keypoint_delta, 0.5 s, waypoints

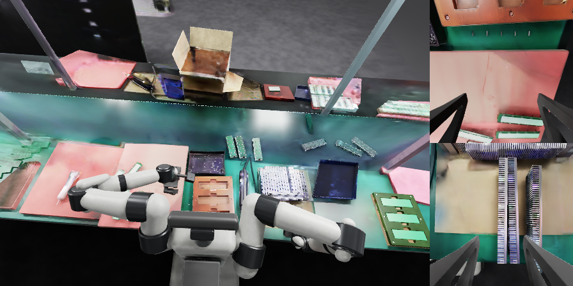R 406 1153 283, 2 87 50, 100 1 -4, 55. L -176 1066 453, 1 100 -5, -4 -5 -100, 89. Camera 1235, 2 83 56, 100 -3 0

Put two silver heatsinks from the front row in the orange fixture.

R500506500496500503505499502 L500500500500500504500500496
